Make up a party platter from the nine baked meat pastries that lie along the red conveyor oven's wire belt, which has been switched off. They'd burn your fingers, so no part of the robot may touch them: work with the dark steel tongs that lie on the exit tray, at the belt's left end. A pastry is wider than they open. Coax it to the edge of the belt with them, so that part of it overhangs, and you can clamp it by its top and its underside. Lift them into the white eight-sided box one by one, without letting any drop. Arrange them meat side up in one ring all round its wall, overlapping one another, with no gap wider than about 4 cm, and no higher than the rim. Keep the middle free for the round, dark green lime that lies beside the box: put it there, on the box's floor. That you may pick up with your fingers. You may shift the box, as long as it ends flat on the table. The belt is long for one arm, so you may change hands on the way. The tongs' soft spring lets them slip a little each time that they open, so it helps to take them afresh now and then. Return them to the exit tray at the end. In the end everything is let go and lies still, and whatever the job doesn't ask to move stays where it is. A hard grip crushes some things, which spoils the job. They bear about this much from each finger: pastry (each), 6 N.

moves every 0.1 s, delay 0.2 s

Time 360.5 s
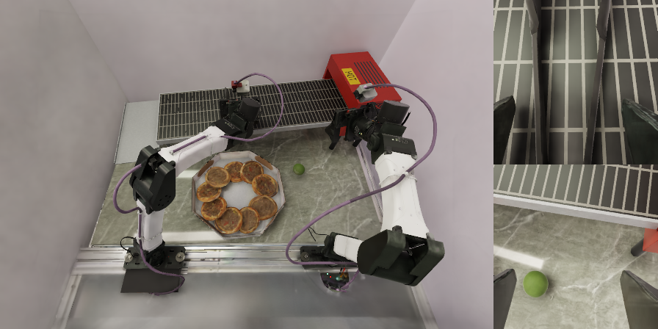C559 R578640376471546584595501532080 L493656404488531594599502512081

L502508501
L502508501501501499494
L501510501500501500494
L501513500
L500512499
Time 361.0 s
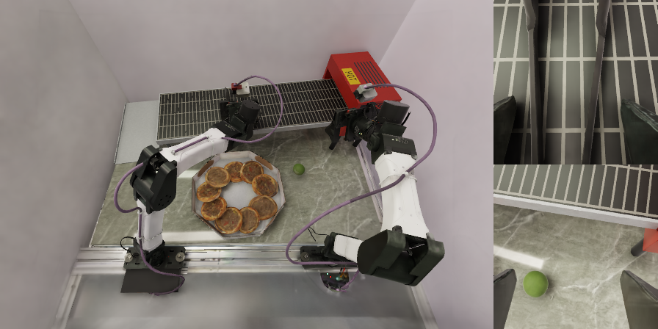C559 R578640376471546584595501532080 L494658404488529595599499512076

L500516498497501502500
L500519498496502502500
L500522498496502503500
L500500500500500500500
L500500500500500500500
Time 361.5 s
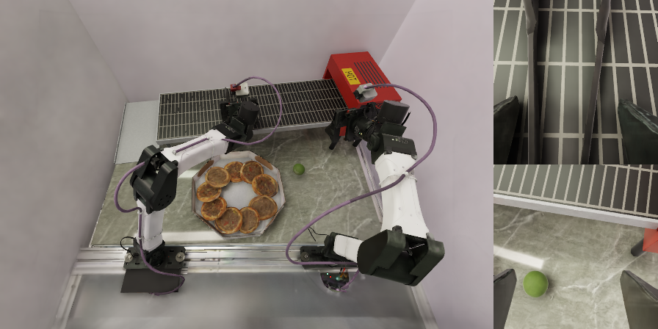C559 R578640376471546584595501532080 L494657405488526596599497514076

hold
hold
L500499499499500500487
L500498500499500500487
L500498500499500500460
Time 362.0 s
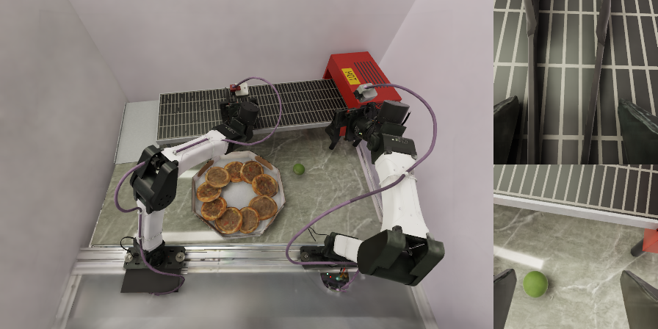C559 R578640376471546584595501532080 L494657405488525596599497514072

L500498500499501500460
L501497499499501500460
L502497499499501500469
L503497499500501500479
L503497499500502500487
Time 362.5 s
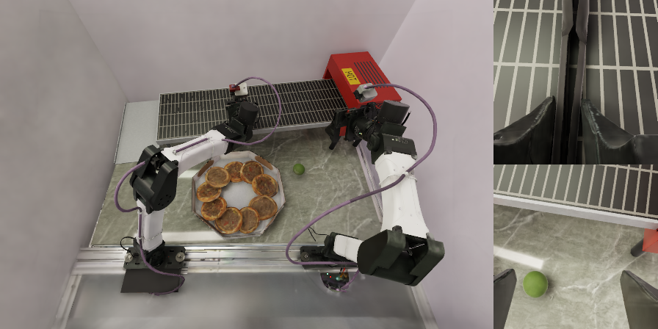C559 R578640376471546584595501532080 L493657405486525596599497515014

L503497499500502500487
L503497499500502500487
L503484499
L503472500
L501458500
L498449501
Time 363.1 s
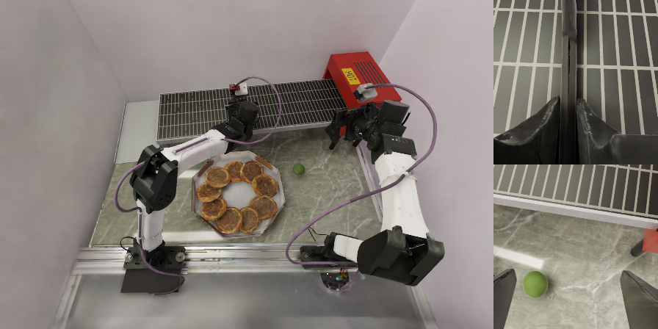C559 R578640376471546584595501532080 L493656405488527595599498514014

L483456503502499498490
L469465504
L457472506501499498490
L450470507503499497490
L450468505504500496490
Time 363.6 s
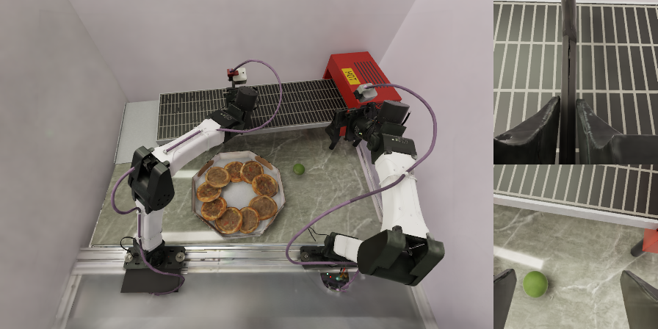C559 R578640376471546584595501532080 L489644407488528595599496513014

L452471503505501496490
L468477502505502497490
L469482501505502497490
L468481502506502497490
L460480502506502497490
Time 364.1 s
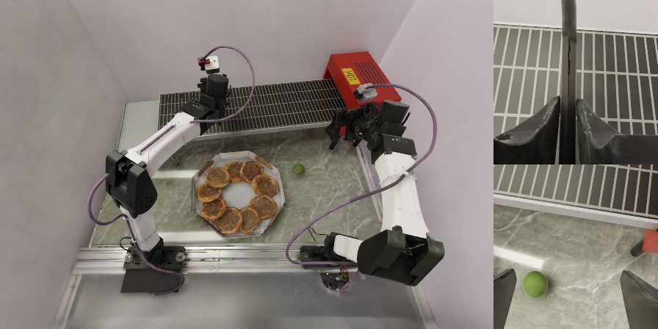C559 R578640376471546584595501532080 L471638409487529595599493515014

L465476503507501497490
L465473502509501497490
L467474500509503497490
L461479499509503497490
L466479500508502498490
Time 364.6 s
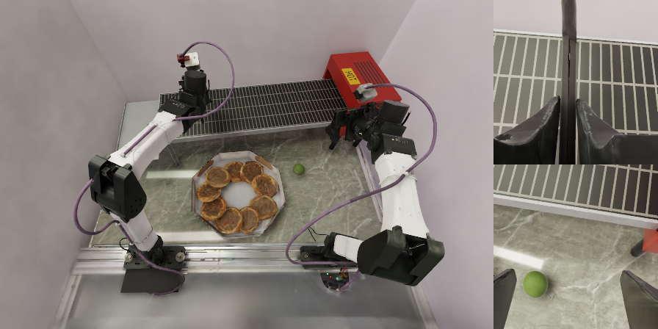C559 R578640376471546584595501532080 L458637409489529595598491515014

L466478499509502498490
L468479497510503499490
L462483495509503500490
L467482497509502500490
L467481497510502501490
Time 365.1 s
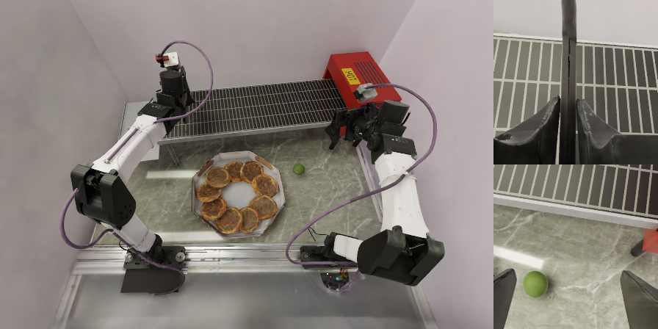C559 R578640376471546584595501532080 L440637408489529595598489515014

L469483496510503501490
L463488493509503502490
L468486495509502502490
L469486494509503502490
L471489493509504503490
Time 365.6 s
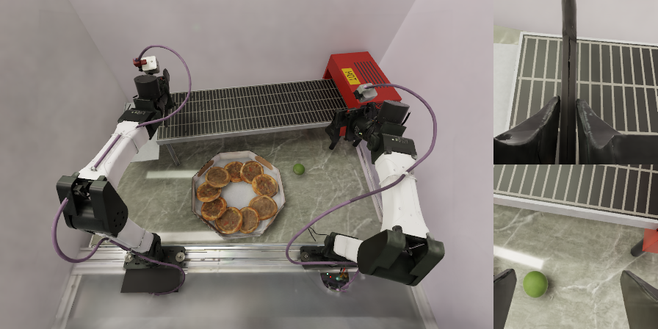C559 R578640376471546584595501532080 L425638405488529595598489516014

L465493490508504504490
L471491493508502504490
L473493493508503505490
L475495492508504505490
L470501489507504506490
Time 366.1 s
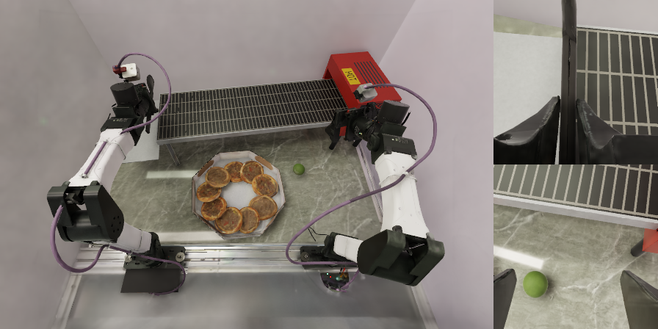C559 R578640376471546584595501532080 L414641402488529595598490516014

L473496491507502505490
L480496493506503506490
L488495495506504506490
L487498494506503506490
L486498494505502506490
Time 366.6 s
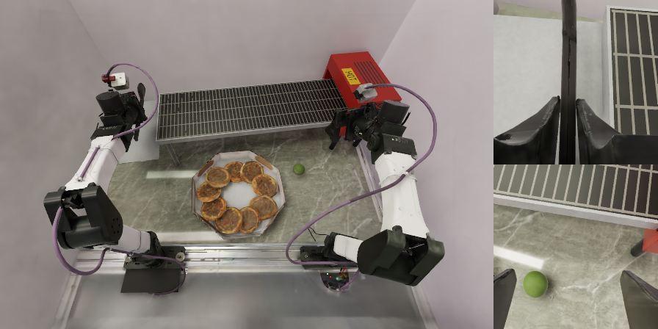C559 R578640376471546584595501532080 L405647397489532594599492514014

L488496496506502506490
L492491498507502506490
L494491498507502506490
L494490498506501505490
L494490499506501505490
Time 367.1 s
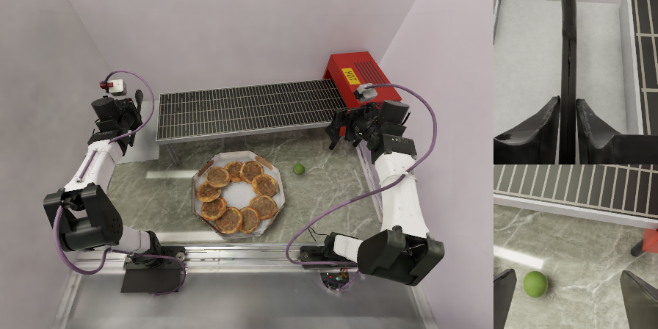C559 R578640376471546584595501532080 L401652395489535593599495514014

L493491498506501505490
L493494498505501505490
L494494498505501505490
L495491499506501505490
L497489500506501504490
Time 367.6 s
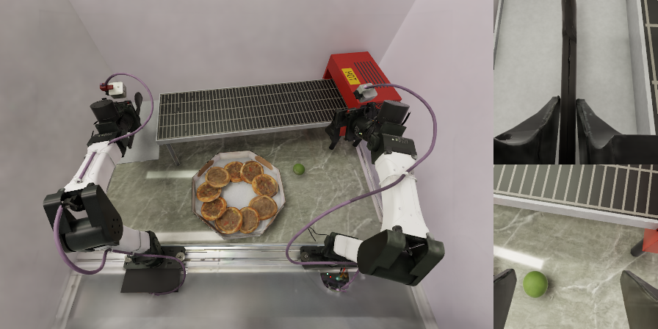C559 R578640376471546584595501532080 L399654394489536592599497513014

L498488501507501504490
L497487501507500504490
L497487501507500504490
L497487501507500503490
L497488503506500502490
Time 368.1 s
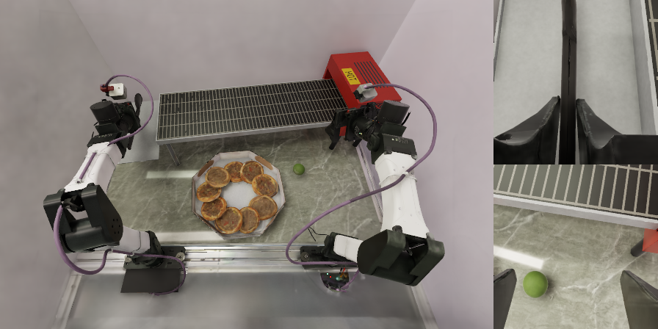C559 R578640376471546584595501532080 L399654393489536593599498513014

L498491503504500501490
L500496502
hold
hold
hold
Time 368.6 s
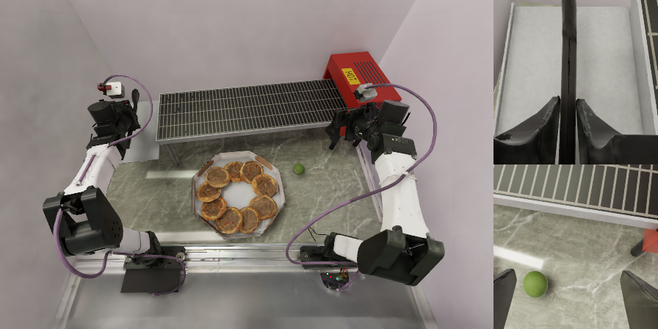C559 R578640376471546584595501532080 L398651394488530595599500513014

L501502500
L501502500
hold
hold
hold
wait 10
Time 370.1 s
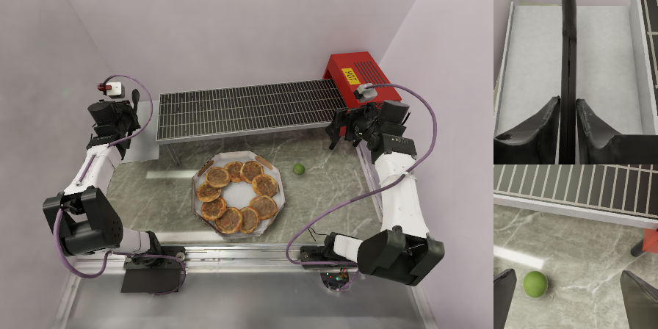C559 R578640376471546584595501532080 L398651394488531594599500513014

hold
L500508501
L500517501
L499526500
L499532500
L499529502
L499521504
L499513505504500501490
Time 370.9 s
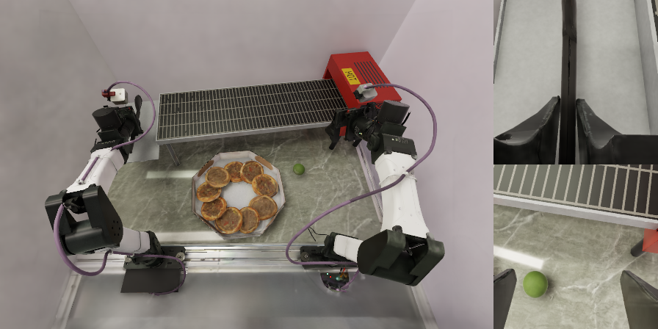C559 R578640376471546584595501532080 L398661392488534593599499513014

L499508504504500501490
R494509500498498496500 L499508503503500501490
R488517500495495492500 L499509503
R480529499491492487500 L500509502502500501540
R475540498487489483500 L500508502501500500540
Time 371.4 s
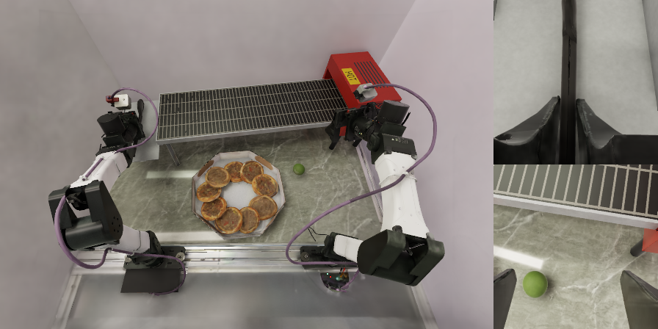C559 R577640376471546584595500533080 L398663393488532594599499513014

R477546494484488480500 L499494501501500500540
R481547491484488478500 L499481501501500500531
R486545488484488477500 L500468501501500500527
R488541487485487476500 L500455501501500500516
R491537487486487477500 L500450491501499500500
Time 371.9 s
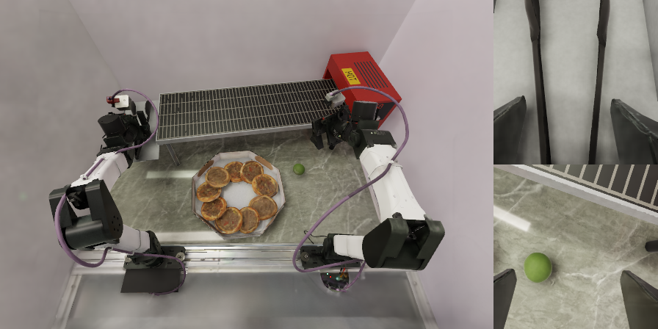C559 R566655376469564570587488549080 L398662394488532594599499513081

R493534487487488479500 L501452480499497500500
R497528487490490482500 L502465476497497500500
R499525487490490483500 L505474468494496499500
R499524487490490483500 L508482464493496499500
R498526487489490484500 L510488460491496499500
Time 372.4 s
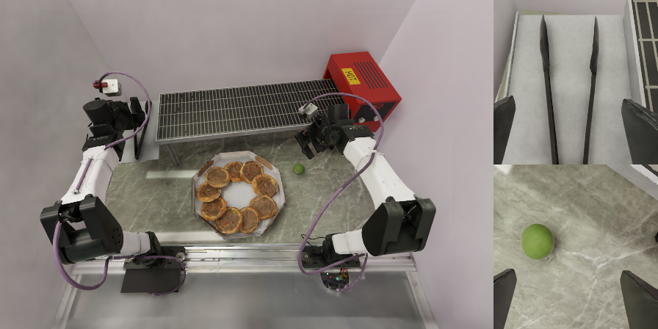C559 R561666374475578558575478562080 L399643390488528595599500513081

R498527487489489484500 L516490458491498499500
R499526487489488484500 L522492458491500499500
R500525487489488484500 L524497459491501499500
R501525487489488484500 L526502459490502499500
R501526487488488484500 L527506460490503499500
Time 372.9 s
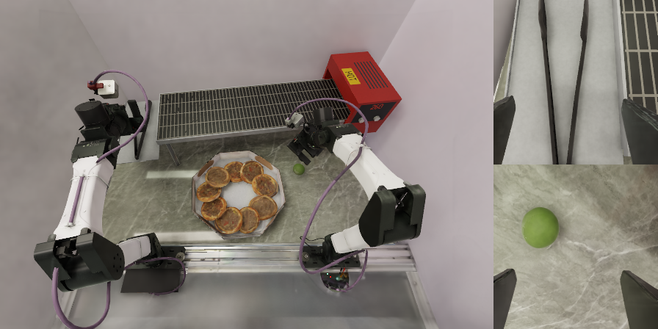C559 R558676372483588545561473575080 L407637374489536593599501511081

R502525488489488485500 L527509461490504499500
R503525489489488486500 L525512465491505499500
R504523490489488487500 L521515469492504499500
R504520490490489489500 L517518474492504499500
R504517491491491490500 L515521479492503499500
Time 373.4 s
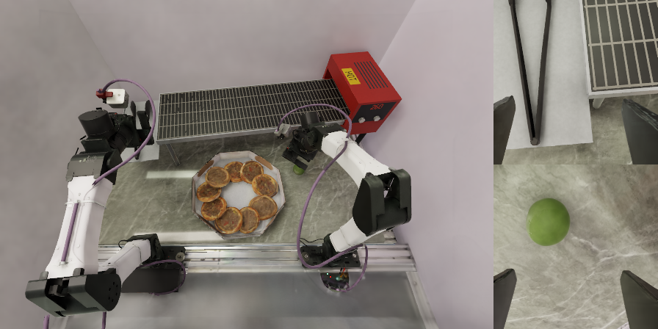C559 R557684371490593536549473583080 L417635362497539592600501503081

R503513490492492492500 L511522483492502499500
R503511491493493493500 L510520486494501499500
R503510491493494494500 L507518488495501499500
R503510491493494494500 L506516490496500499500
R503510491493494495500 L505515491496500499500
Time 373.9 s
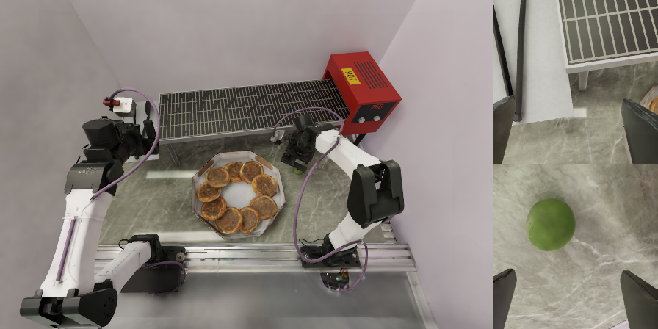C559 R558689371493595530540475588080 L423637356503542591600501497081

R503510490493494495500 L506515492496501499500
R502510490493495495500 L506516492496501499500
R502508490493496495500 L504515494496500499500
R502506490494496496500 L502514496496499499500
R503503490495497496500 L500513497496498499500
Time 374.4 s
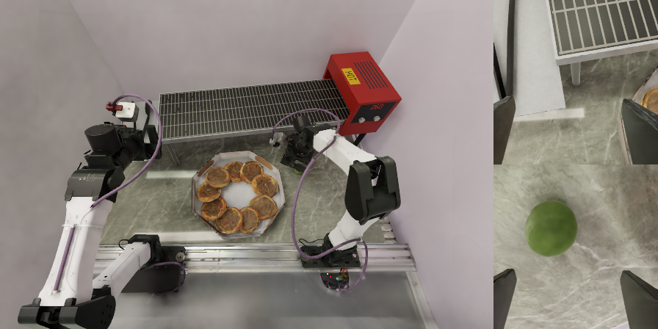C559 R558692371494596527537476590080 L425638354505541591600500494081

R503502489495497497500 L499513498496498500500
R503502489495498497500 L500514498496499500500
R503502489495498497500 L499513498496499500500
R503502490496498497500 L499511499496499500500
R502502493497498498500 L499506499
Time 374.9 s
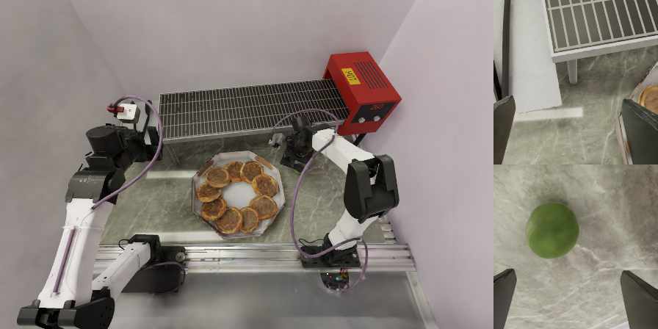C559 R558692371495597526535478591080 L426640353505542590600500494081

R501501496 L499503500
R501501498 L500502500
L500502501
hold
hold
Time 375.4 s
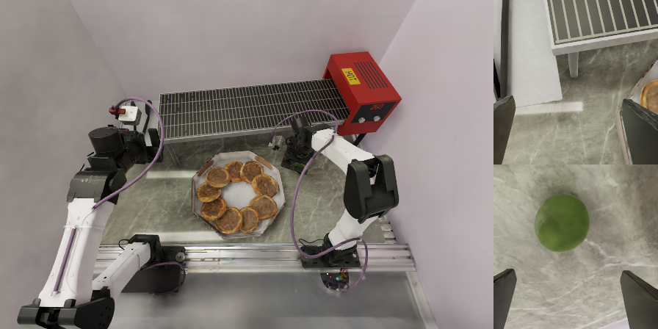C559 R558693369497597523533479592080 L425641353504544590600500495081

hold
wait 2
R499510501500501500494
R499520503500501500494
R499528503500501500494
R500533501
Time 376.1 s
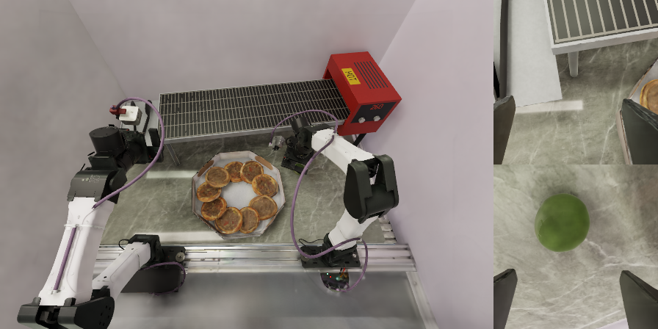C559 R558693369497597523533479592075 L425641353504544589600500495081

R500531500
R499526502
R499524503
R499524502
R499520501501501500486
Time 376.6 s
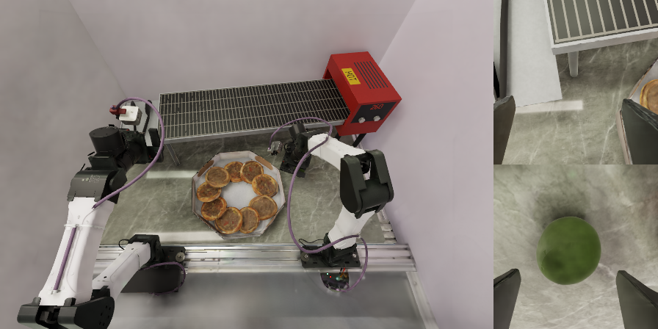C559 R558703369497598522533480592074 L425641353504544589600500495081

R500515501501501500486
R500510501501501500478
R500508500501501500487
R500509498500501500479
R500510496499500500487
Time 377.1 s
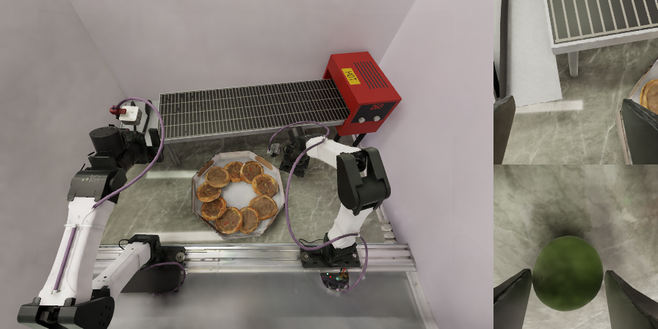C559 R558706371497597524533479592048 L425641353504544589600500495081

R500495496499500500491
R500480496499501500494
R500463495499501500494
R499447496499501501494
R485438492498503502504
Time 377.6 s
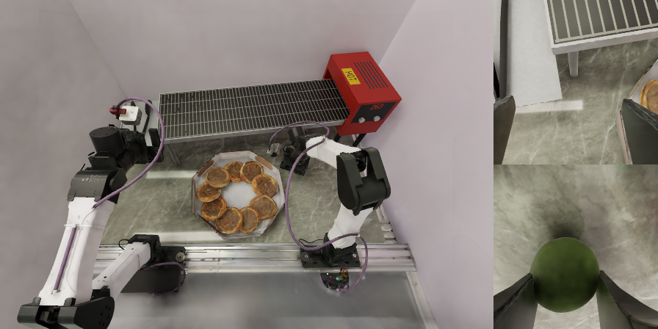C559 R558705370498598521533481592042 L425641353504544589600500495081

R473439484495505503500
R462456474490506502500
R460474466487508502500
R463486463485511501500
R478497471487511500500
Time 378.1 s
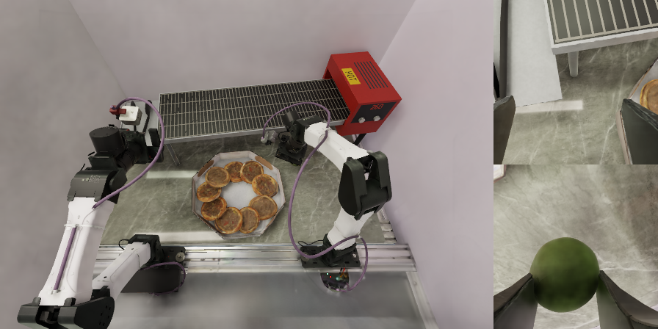C559 R547685369495598521533482593042 L425641353504544589600500495081

R476501474488511499500
R472500476490511500500
R462498476490511500500
R469498481493509500500
R470499480493510500500
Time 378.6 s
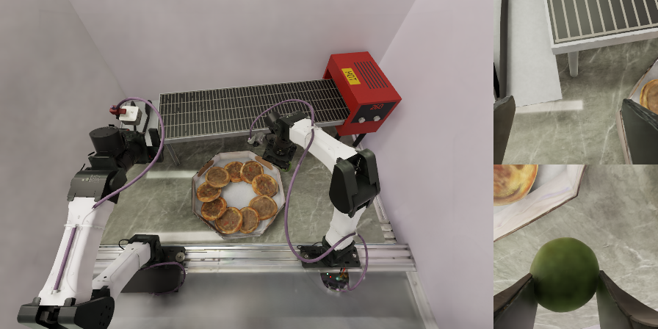C559 R535684361498600509540492591042 L425641353504544589600500495081

R471500479493511500500
R463500478493511500500
R470501482495509500500
R469502480495509501500
R470502480496510501500
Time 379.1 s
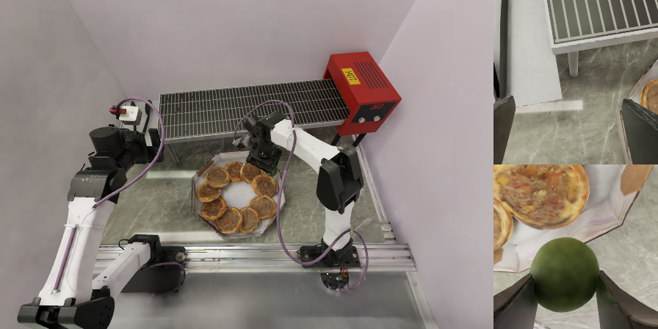C559 R521684355499600505545496589042 L425641353504544589600500495081

R462501480496511501500
R469501483497509501500
R469502481497509501500
R470502481497510502500
R464501481498510503500
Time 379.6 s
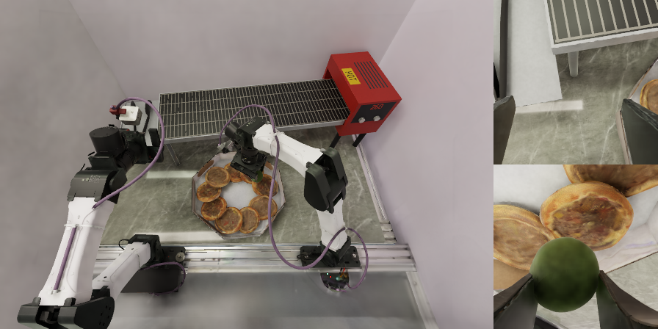C559 R509685349499600503550497587042 L425641353504544589600500495081

R469501484498508502500
R474506484498507502500
R480510487498508502500
R483512490498508502500
R482513491499506502500
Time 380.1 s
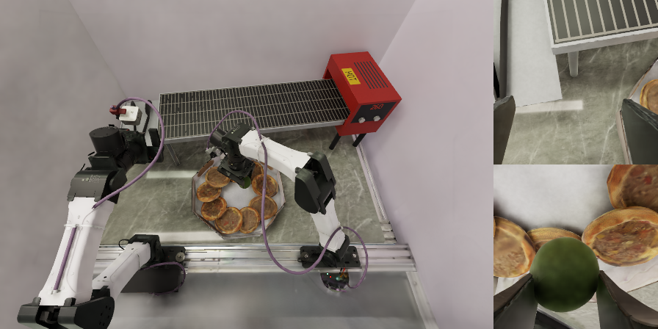C559 R499686344498600503555499584042 L425641353504544589600500495081

R484512493499505502500
R488512496499504502500
R492512498499504502500
R495513499499504502500
R497515498499503501500
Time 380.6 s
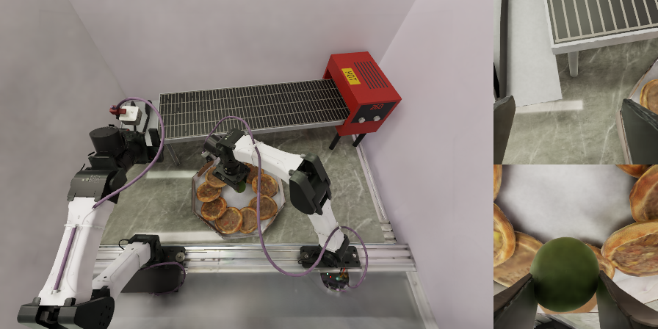C559 R495689342497600504557499582042 L425641353504544589600500495081

R499517496498503500500
R499516496498503500500
R499513497498503501500
R499510497498502501500
R499508497498502500500
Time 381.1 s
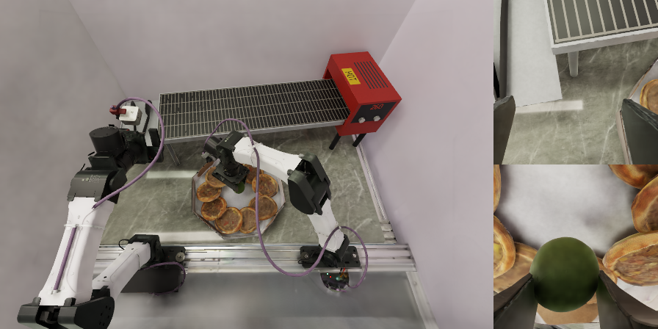C559 R494692342496600504558499582042 L425641353504544589600500495081

R499507497
R500506497498502500500
R499506496498502500500
R500506497
R501505497
R501504498
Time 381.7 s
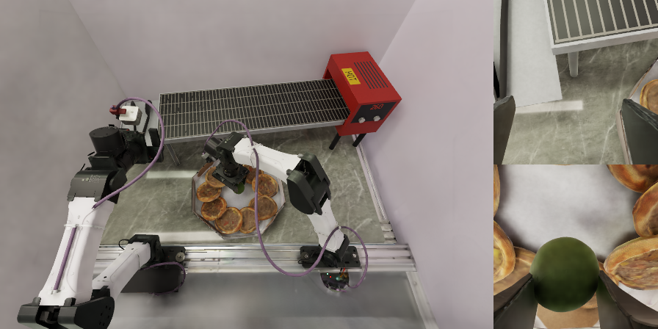C559 R494693342496600504559499581042 L425641353504544590600500495081

R500501498
hold
hold
hold
R500502500
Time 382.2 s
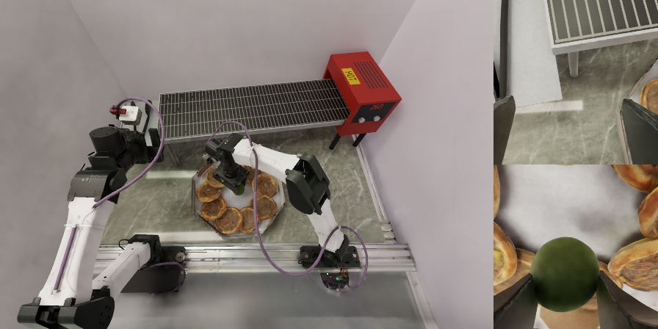C559 R494695341496600503560500580042 L425641353504544590600500495081

R500505500
R500508500
R500509500
R499510501
R499510501
R499511501
R499510501
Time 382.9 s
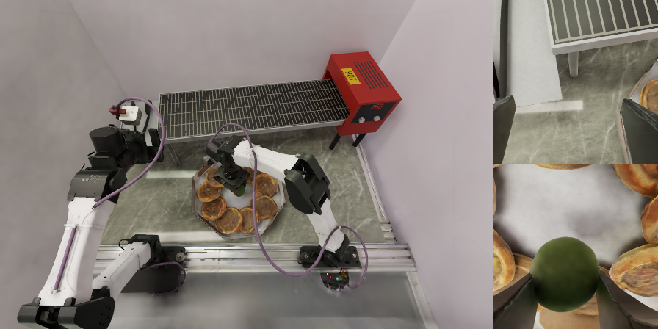C559 R494698341496600503560500580042 L425641353504544590600500495081

R499510501
R499510501
R499510501
R499510500
R499510501
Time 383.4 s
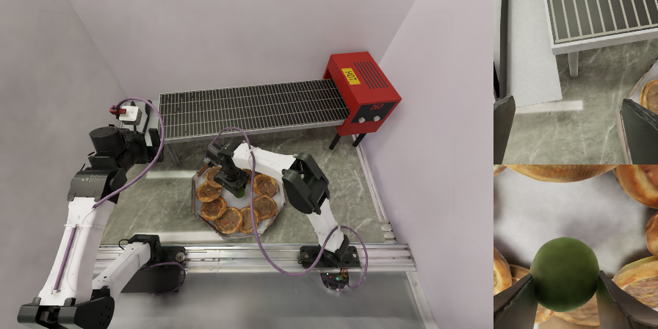C559 R495702341496600503560500580042 L425641353504544590600500495081

R500510500
R499510500
R499510501
R499510501
R499510501
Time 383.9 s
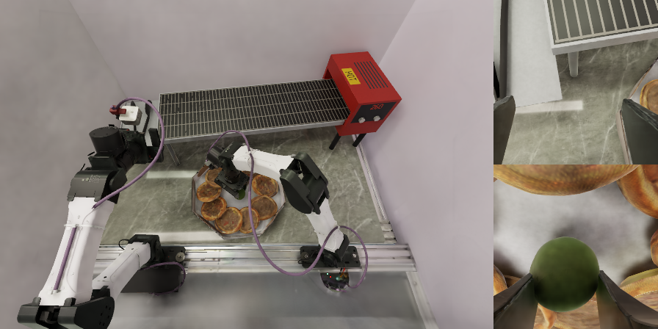C559 R495705341496600503560500580042 L425641353504544590600500495081

R500511500
R500500500
hold
hold
R500498500
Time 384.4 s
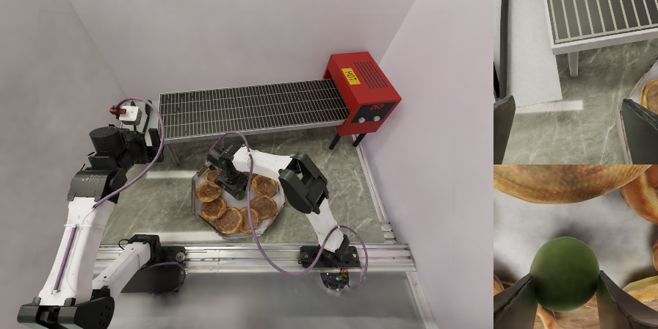C559 R495706341496600503560500580042 L425641353504544590600500495081

R500497500
R500496500
R500495500
R500494500
R500493500
R500492500
R500491500
R500490500
R500490500
R500490500
R500488500500500500514
R500487500500500500508
R500475501500500500505
R498465502
R498455502
R500451501
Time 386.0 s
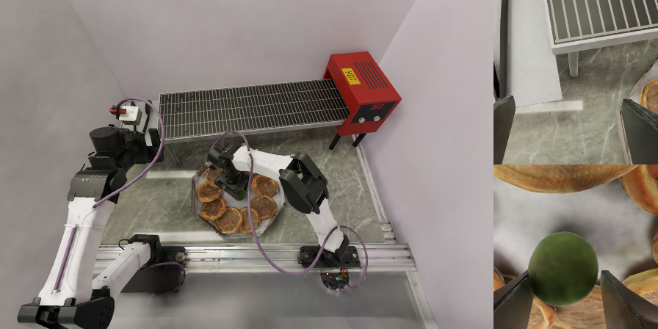C559 R495703341497600502560500580050 L425641353504544590600500495081

R505447499
R508442498
R528440497501503502500
R547441495501505503500
R558449494502506503500
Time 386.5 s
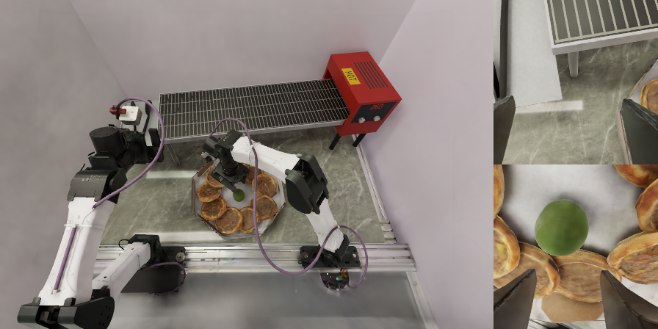C559 R494689342496600502560500580050 L425641353504544590600500495081

R561458497502507502500
R555470499502506502500
R539483498
R539488498501503500500
R541487498502503501500
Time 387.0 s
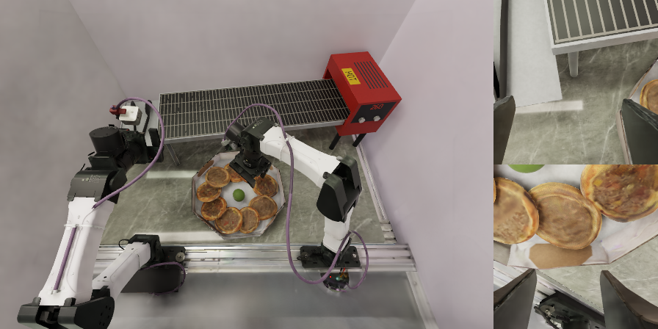C559 R513675340494600504568502573050 L425641353504544590600500495081

R548485497502505502500
R538483500504504503500
R535483500504504503500
R532488498504503502500
R534492496503504501500
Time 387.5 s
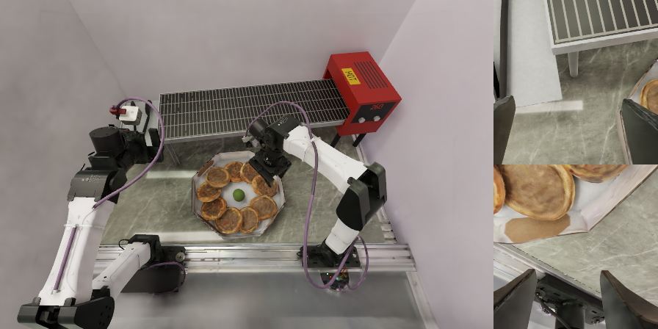C559 R527671339493600506574501567050 L425641353504544590600500495081

R533491498503504502500
R526491499504503502500
R521492499503501502500
R517494498503500501500
R515495499502500501500
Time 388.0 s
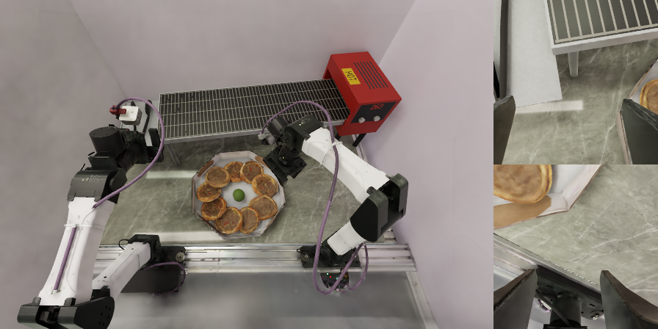C559 R537669338492599508578501562050 L425641353504544590600500495081

R515495499502501501500
R514495499
R515495498503501501500
R513495498
R510495499
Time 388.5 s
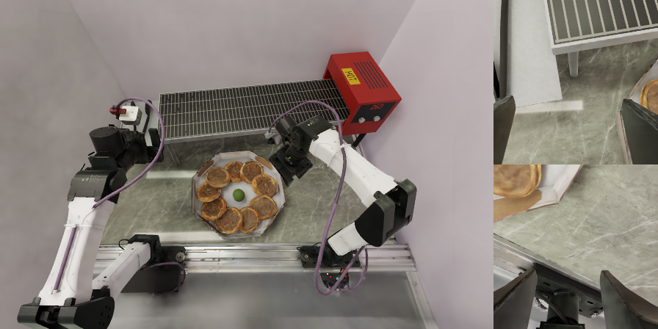C559 R541668338492599509580501560050 L425641353504544590600500495081

R507495500
R505497500
R505497500
R505497500
R505497500
R505497500
